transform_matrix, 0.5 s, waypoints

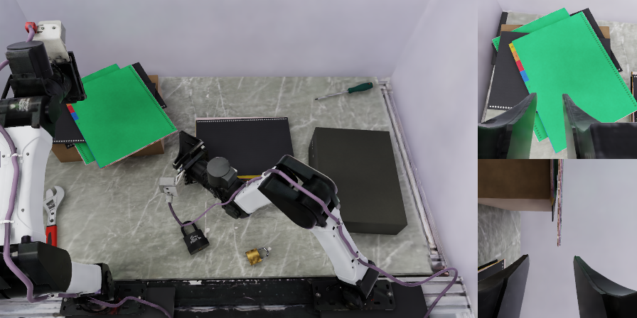R 392 128 125, 66 75 -2, 1 2 100, 48. L 398 350 349, 89 10 -45, 12 -99 0, 27. Camera -186 5 971, 52 -3 -85, -2 -100 2
right matrix: -0.749 0.013 0.662 0.392 0.662 0.018 0.749 0.128 -0.002 1.000 -0.022 0.125; gripper: 0.048
left matrix: 0.446 0.115 0.888 0.398 0.053 -0.993 0.103 0.350 0.893 0.001 -0.449 0.349; gripper: 0.027

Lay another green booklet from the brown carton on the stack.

right matrix: -0.740 0.000 0.673 0.422 0.673 0.009 0.740 0.165 -0.006 1.000 -0.006 0.131
left gripper: 0.028
